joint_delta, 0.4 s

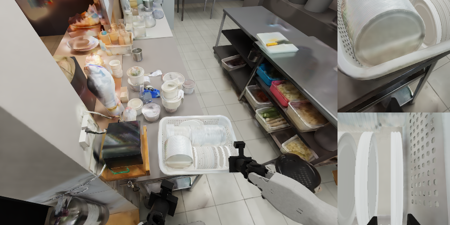R joints 23 -48 18 117 -69 -29 -45, 395 -312 142, 57 -7 -82, -12 -99 0, 23. L joints -24 36 -41 -126 21 26 -23, 306 25 204, 72 -41 -56, -50 -87 0, 0. Torso joints -42. Base. Head -8 53. Camera 166 49 896, 61 -9 -79, -15 -99 0

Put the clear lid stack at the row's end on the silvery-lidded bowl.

R496502507478509505515500 B500500500 E500499
